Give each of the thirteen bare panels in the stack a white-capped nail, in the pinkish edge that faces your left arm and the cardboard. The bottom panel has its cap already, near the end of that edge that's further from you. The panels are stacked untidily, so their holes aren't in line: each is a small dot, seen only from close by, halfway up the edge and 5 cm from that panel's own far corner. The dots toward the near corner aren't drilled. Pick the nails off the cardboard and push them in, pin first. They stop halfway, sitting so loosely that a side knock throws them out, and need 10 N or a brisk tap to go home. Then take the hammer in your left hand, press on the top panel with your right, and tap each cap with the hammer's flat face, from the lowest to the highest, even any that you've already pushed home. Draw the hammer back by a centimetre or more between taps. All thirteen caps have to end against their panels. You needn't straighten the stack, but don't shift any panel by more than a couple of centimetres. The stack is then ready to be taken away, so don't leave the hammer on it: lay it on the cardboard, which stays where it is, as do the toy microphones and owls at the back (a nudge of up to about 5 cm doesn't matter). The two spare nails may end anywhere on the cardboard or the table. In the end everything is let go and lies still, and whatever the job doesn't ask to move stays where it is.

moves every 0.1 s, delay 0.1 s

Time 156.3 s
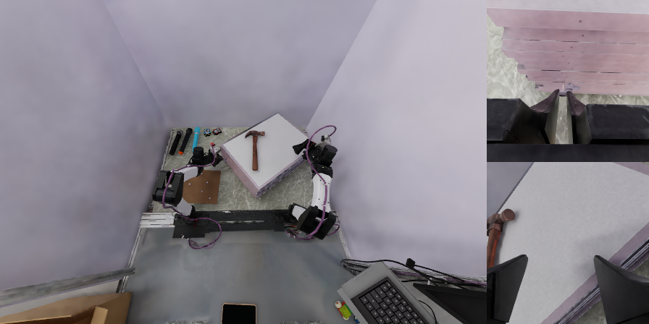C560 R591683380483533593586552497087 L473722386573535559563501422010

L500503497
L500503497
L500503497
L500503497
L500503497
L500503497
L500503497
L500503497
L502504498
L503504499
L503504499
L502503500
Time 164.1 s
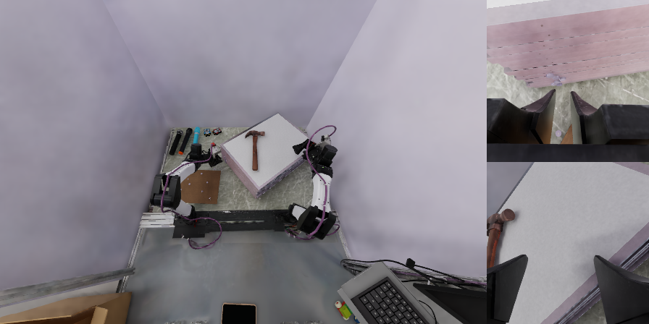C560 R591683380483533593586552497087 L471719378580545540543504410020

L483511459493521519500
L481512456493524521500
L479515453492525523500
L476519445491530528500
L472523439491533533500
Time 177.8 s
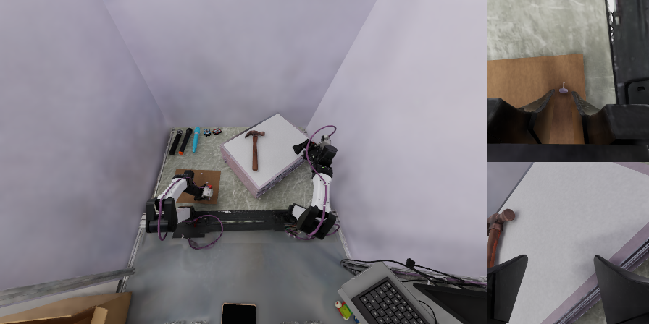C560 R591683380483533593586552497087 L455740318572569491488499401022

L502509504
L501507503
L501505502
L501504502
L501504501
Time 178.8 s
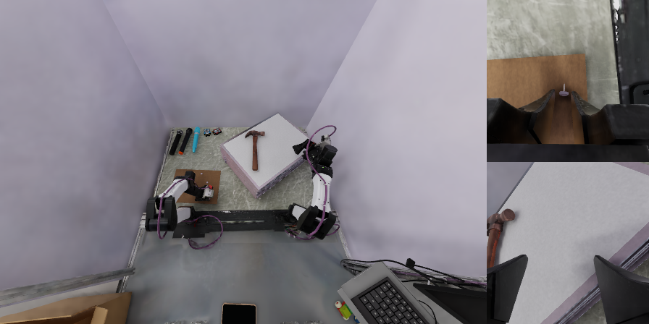C560 R591683380483533593586552497087 L455742319571570491489499401022

hold
L500501500501501500494
L500501500501501500494
L500501500501501500489
L499501501501500500491
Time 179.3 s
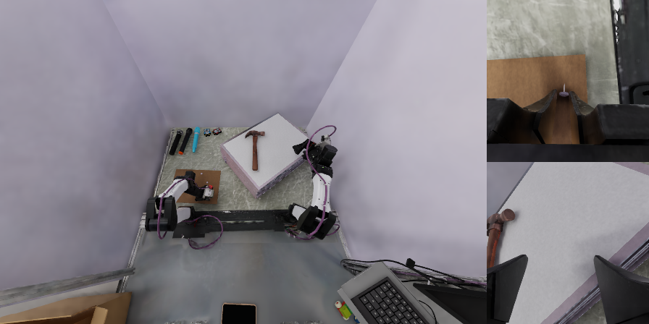C560 R591683380483533593586552497087 L456742319572569491489499401015

L499501501501500500492
L499501501501500501494
L499501501501500501495
L499501501501500501495
L499491499500500501504
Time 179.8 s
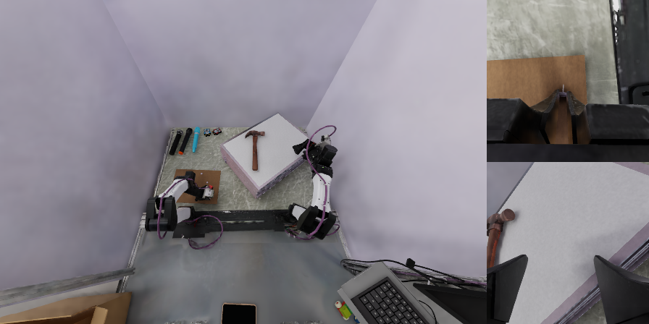C560 R591683380483533593586552497087 L456742319572569491489499401010

L499482496498500500500
L503464515501494497500
L507446534503488493500
L512440564505479488500
L516442581504471482500
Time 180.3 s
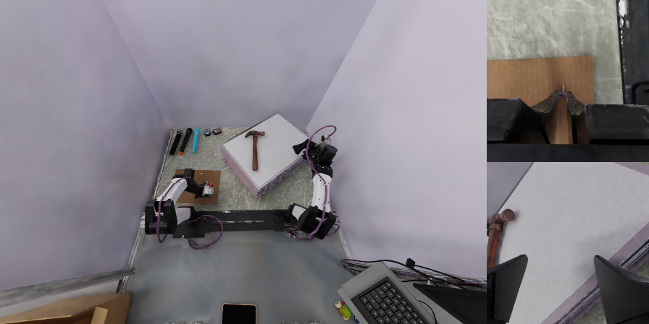C560 R591683380483533593586552497087 L456733328572569500495506400010

L516453580502470479500
L515460578502470478500
L514462572504473479500
L514461570506475480500
L513462566508478481500
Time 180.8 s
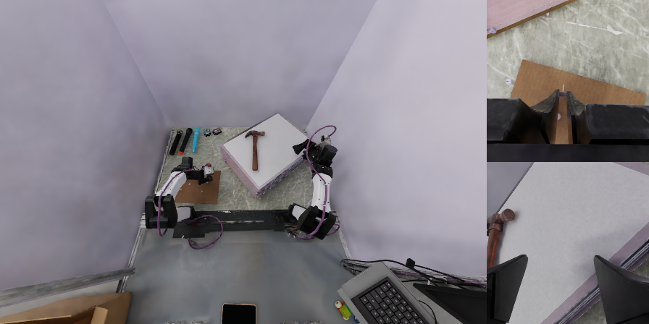C560 R591683380483533593586552497087 L459724352578556528530506405010

L513465562508480482500
L513467559509481483500
L512471556509481484500
L511479554507480486500
L510485553505479487500
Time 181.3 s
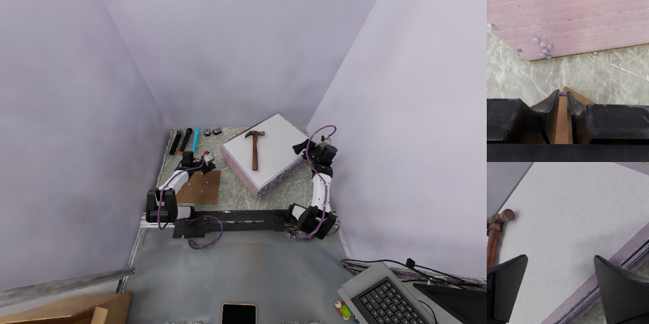C560 R591683380483533593586552497087 L463719370577541549552505415010

L513493541502485491500
L514498529500490494500
L516495523501494496500
L517490523502496497500
L515486523504497497500
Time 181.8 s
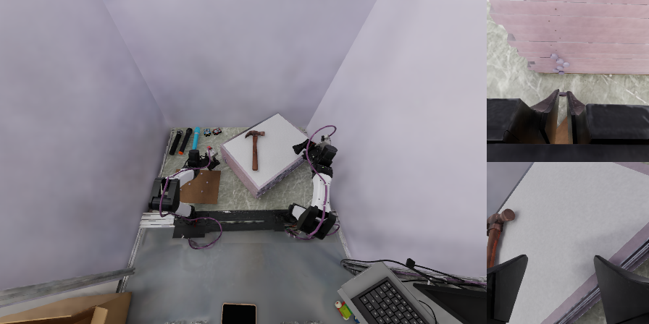C560 R591683380483533593586552497087 L469724377573540554560497420010

L513481524506497497500
L509476525507497497500
L508475524508498498500
L506476522507498498500
L505477519507498498500
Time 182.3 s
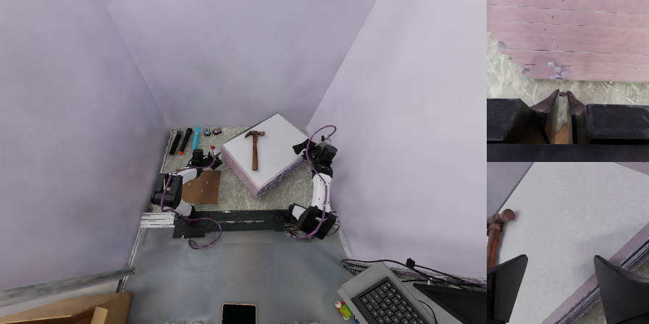C560 R591683380483533593586552497087 L472725380573541555561496421010

L504478517507498498500
L504478516507499498500
L504478516507499498500
L504479516506499497500
L503480514506499498500
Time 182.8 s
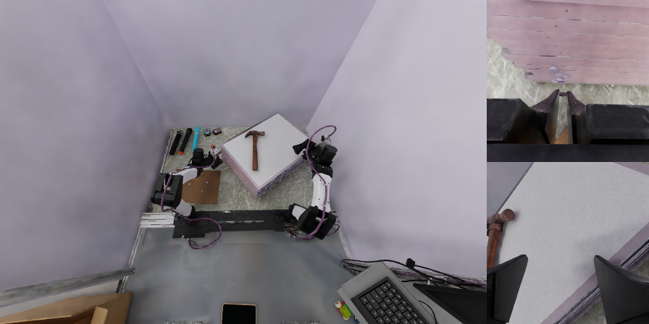C560 R591683380483533593586552497087 L472723382573539556562498422010

L502487509504499498500
L501495503
hold
hold
hold
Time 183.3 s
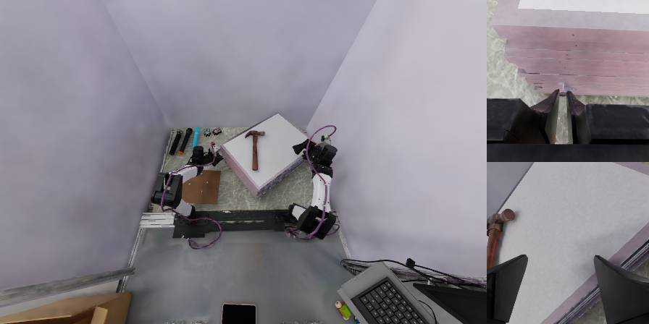C560 R591683380483533593586552497087 L473719385573536559563500422010

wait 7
L502501501
L504501502
L504501502
L503501503
L501500504
L500499504
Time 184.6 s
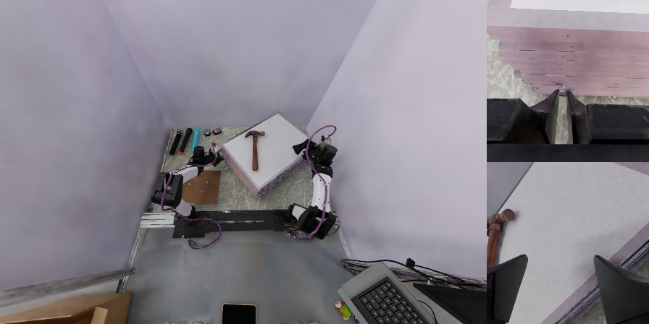C560 R591683380483533593586552497087 L474720384573536558562500422010

L500498504
L500497504
L500497504
L500497503
L500498502
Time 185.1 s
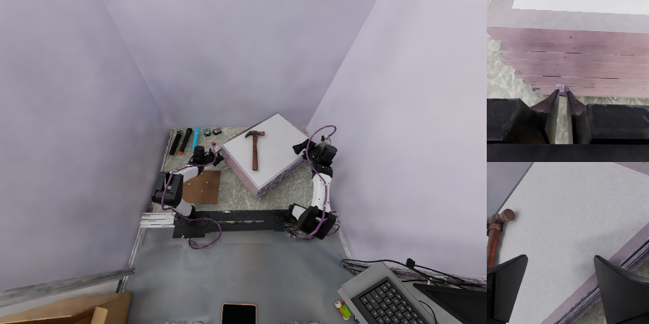C560 R591683380483533593586552497087 L474720385573536558563500422010

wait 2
L502499502
L504499504
L504499503
L503500502
hold
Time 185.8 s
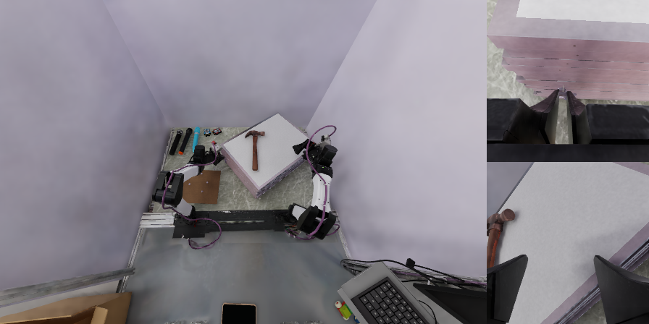C560 R591683380483533593586552497087 L475720386573536558563499422010

hold
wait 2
L505500503501500500490
L509500506
L511500509
L512500510
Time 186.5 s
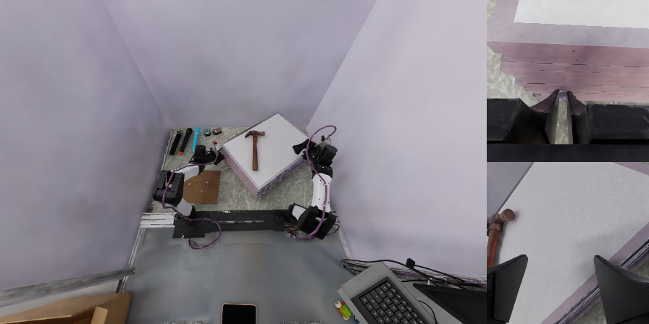C560 R591683380483533593586552497087 L476720387573536558563498422010

L512500508
L500500500500500500491
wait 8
L500500500500500500514
L500500500500500500510
L500500500500500500509
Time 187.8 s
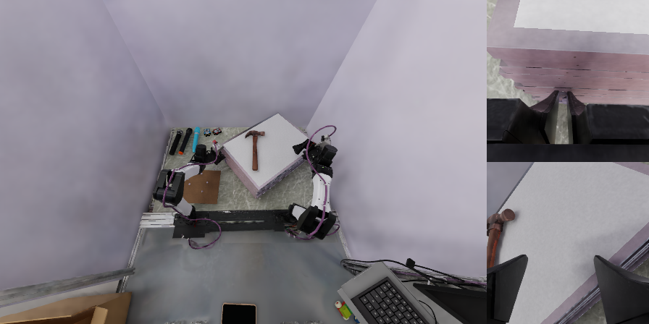C560 R591683380483533593586552497087 L476720387573536558563498422021

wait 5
L497498496500501501500
L493497492501502501500
L479497481497499506500
L467498469493497511500
L461502458488494517500
L460510451483492521500
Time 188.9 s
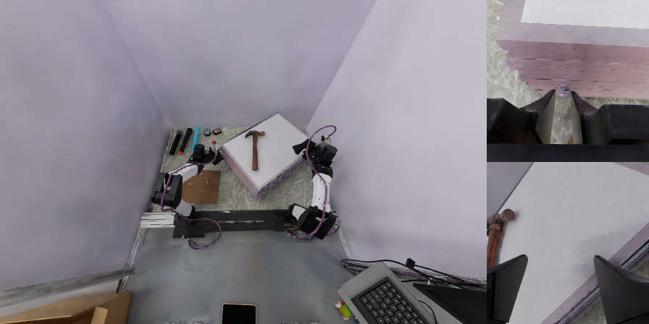C560 R591683380483533593586552497087 L471715384570540560565501424020

L462525445476491525500
L461532441471490527500
L457530438469489530500
L457525432468489531500
L453525424464489534500
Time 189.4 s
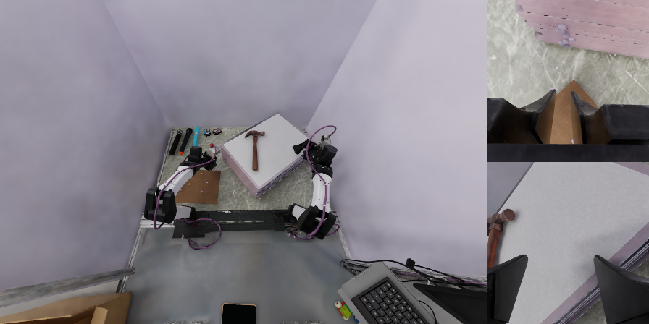C560 R591683380483533593586552497087 L460720368548571552573501432020

L449526416461488535500
L447528411457488535500
L447529407455488534500
L459532427464491527500
L471535448474494519500
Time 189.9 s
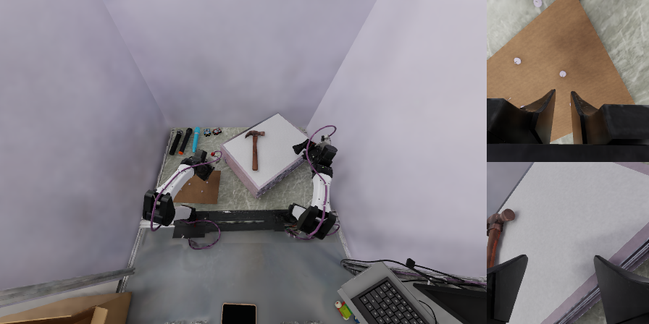C560 R591683380483533593586552497087 L447728345513597521580502440020

L479534462482496513500
L483536465485497509500
L486529469488499507500
L489521474490499505500
L491513479492500504500
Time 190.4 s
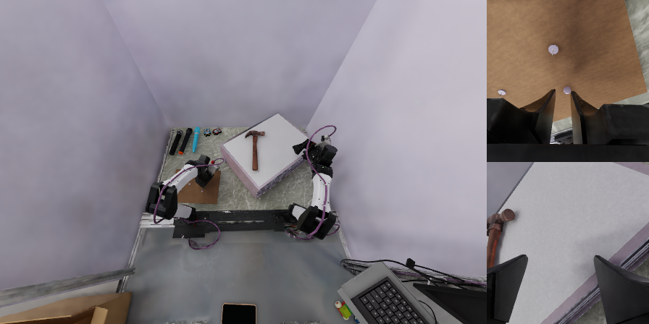C560 R591683380483533593586552497087 L443737338505600508581501442020

L492509482493500504500
L492508481493500504500
L491508480493500504500
L491507480493500504500
L491507480493500504500
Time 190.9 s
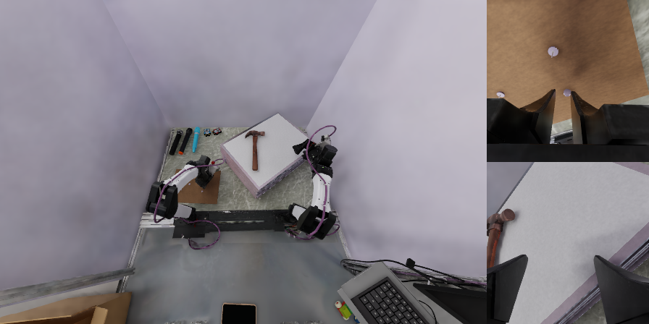C560 R591683380483533593586552497087 L443738338505600508581501442020

L492506482493500503500
L494503487495500502500
L496501491496500502500
L498500494
L499499496
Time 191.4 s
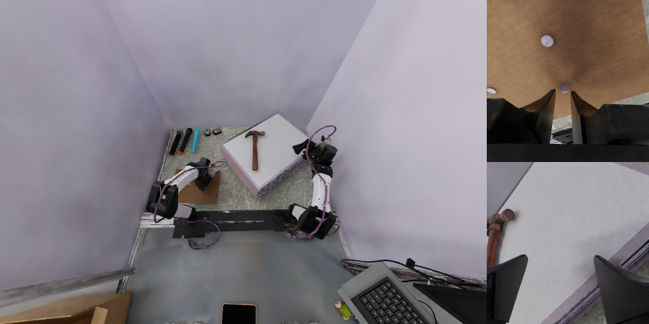C560 R591683380483533593586552497087 L441740334502600503581500442020

hold
hold
hold
hold
L501500502
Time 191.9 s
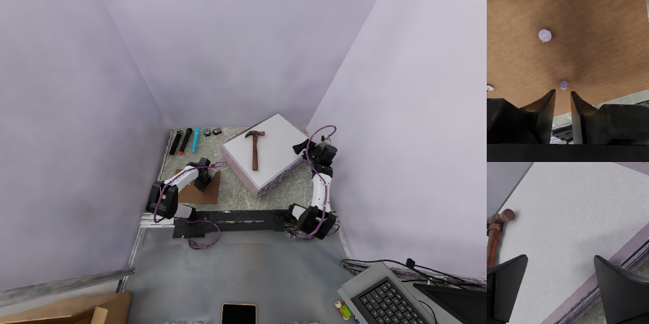C560 R591683380483533593586552497087 L441740333501600502581500442020

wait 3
L500500502
L500500502
L501505502
L501511503
L501512503
L501512502
L501508502
L501505502
L500504501
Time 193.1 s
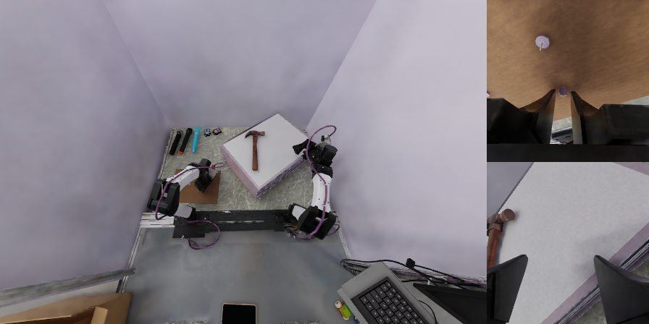C560 R591683380483533593586552497087 L441743333501600501581500442020

L500503501
L500503500
L500503500
L500502500
hold
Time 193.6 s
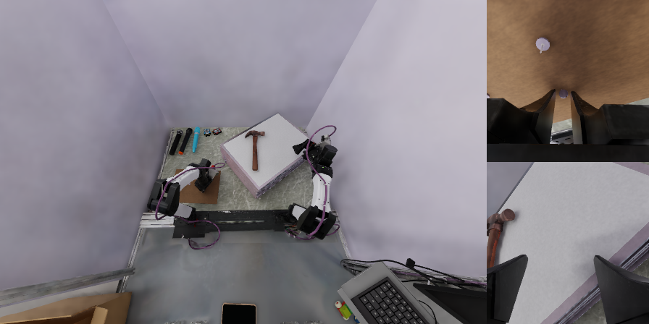C560 R591683380483533593586552497087 L441743333501600501581500442020

hold
hold
hold
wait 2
L500500500500500500494
L500500500500500500494
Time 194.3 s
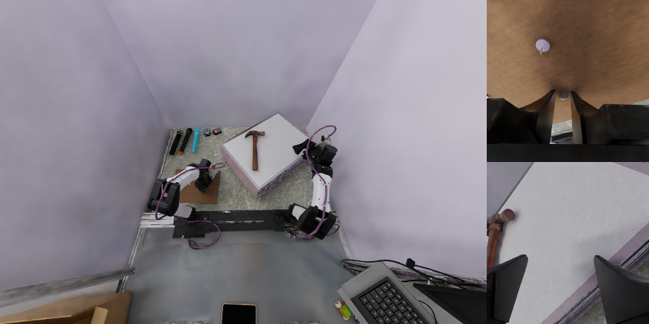C560 R591683380483533593586552497087 L441743333501600502581500442019

L500500500500500500490
L500500500500500500492
L500500500500500500493
L500500500500500500494
L500500500500500500495
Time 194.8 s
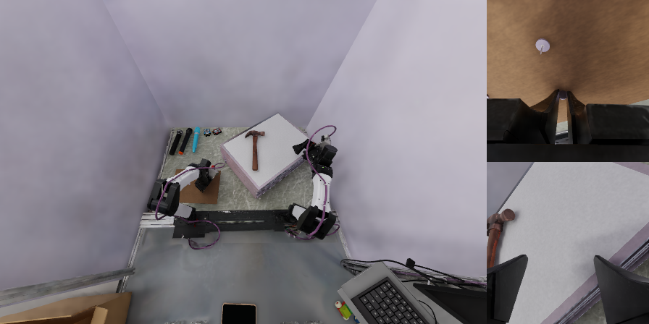C560 R591683380483533593586552497087 L441743333501600502581500442010

L500500500500500500495
L500500500500500500504
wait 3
L499494499500502500500
L499489498499504500500
L498483500500521500500
L498477503501538500500
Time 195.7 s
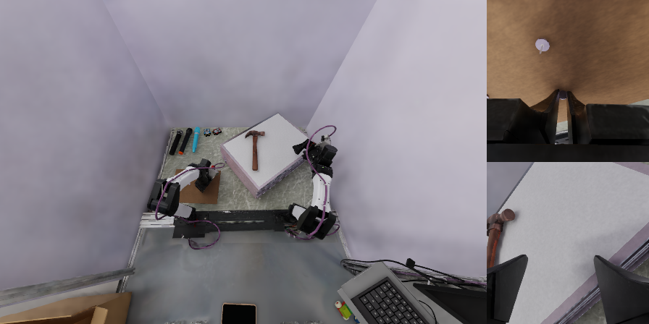C560 R591683380483533593586552497087 L441743332501600501580500440010

L500478505502559499500
L502482506502573499500
L503488503500582500500
L504492500499586501500
L504496496498589501500
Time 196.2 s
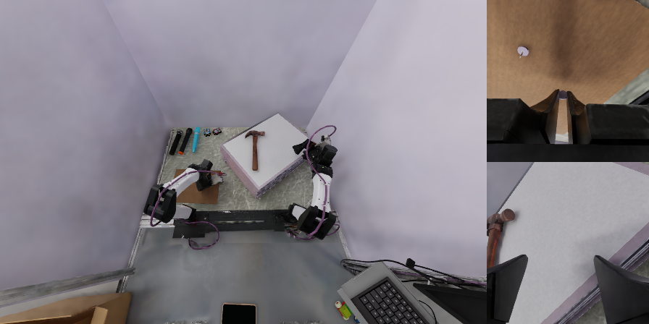C560 R591683380483533593586552497087 L441738335502600503516503401010

L503498492497590501500
L503501494499577501500
L505502497500565500500
L505509495499544500500
L503514494498528500500
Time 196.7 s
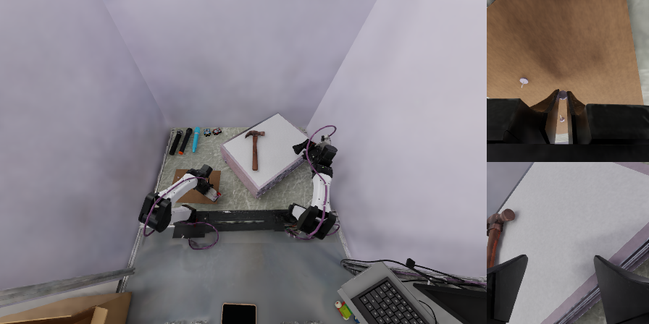C560 R591683380483533593586552497087 L441738334502600502437503422010

L501515492497515500500
L501513493497509499500
L502508496497505499500
L503506498498504499500
L503504498498503499500
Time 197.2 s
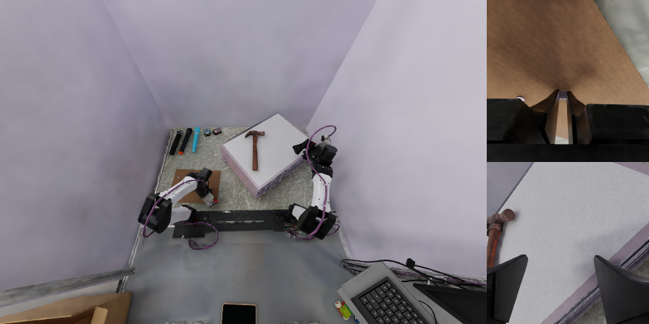C560 R591683380483533593586552497087 L441743332501600500429501430010

L503503497498502499500
L502502497498502499519
L502502496497502499519
L502502496497502499516
L502502496497502499500
